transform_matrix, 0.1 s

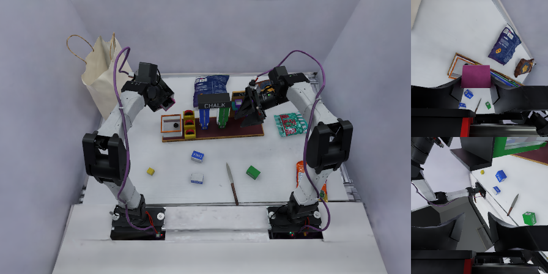R 303 -90 249, -9 88 -46, 1 -46 -89, 59. L 437 208 199, 61 -6 -79, 49 -75 44, 57. Camera -171 40 954, 49 0 -87, -1 -100 0
right matrix: 0.996 0.012 -0.092 0.303 0.087 -0.463 0.882 -0.090 -0.032 -0.886 -0.462 0.249; gripper: 0.059
left matrix: 0.621 0.488 0.614 0.437 0.655 -0.753 -0.063 0.208 0.431 0.441 -0.787 0.199; gripper: 0.057

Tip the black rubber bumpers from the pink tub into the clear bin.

right matrix: 0.996 0.014 -0.091 0.303 0.087 -0.464 0.882 -0.090 -0.030 -0.886 -0.463 0.249
left matrix: 0.601 0.472 0.645 0.445 0.651 -0.758 -0.051 0.210 0.464 0.450 -0.763 0.209; gripper: 0.044
